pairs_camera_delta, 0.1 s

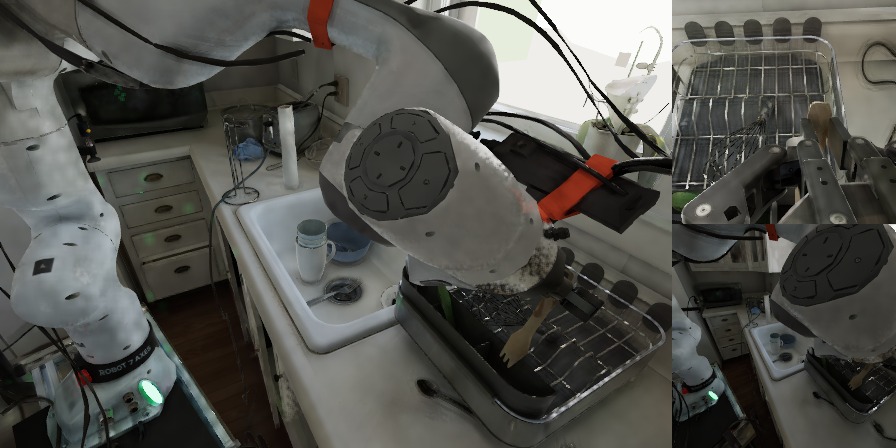R 266 75 432, 68 32 66, 45 52 -72, 17. Camera 589, 0 -84 -55

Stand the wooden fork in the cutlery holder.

position x=-6 y=+41 z=+23 rotation rx=-0.5 ry=-0.3 rz=+0.3 grip=-17
